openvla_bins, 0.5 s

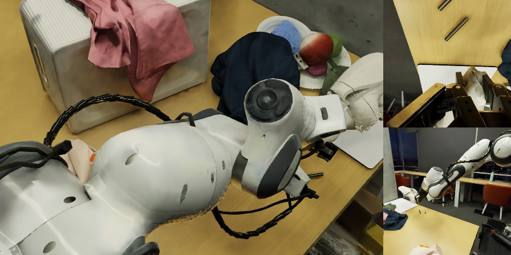R 241 33 1064, 38 21 90, -74 -51 44, 27. Camera 947, 0 -64 -76

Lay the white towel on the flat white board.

143 147 156 129 126 123 0
